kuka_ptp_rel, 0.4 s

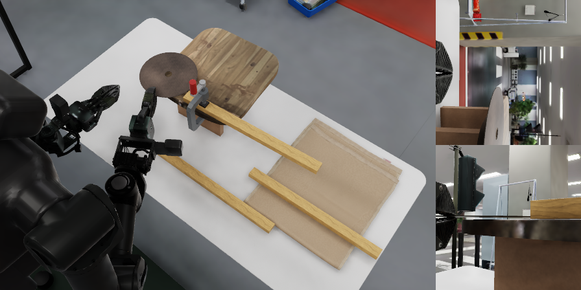R joints 0 -5 40 -97 -89 -10 2, 487 110 202, 86 51 3, 3 1 -100, 2. L joints 6 51 -47 -104 26 -31 47, 442 232 160, 100 -1 0, -1 -100 0, 0. Camera -68 -611 1270, 41 35 -84, 64 -77 -1

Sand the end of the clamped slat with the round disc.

R: PTP_REL {A1 -0.57, A2 -0.70, A3 1.05, A4 0.07, A5 -0.84, A6 -1.16, A7 0.08}
R: GRIP(0.0)
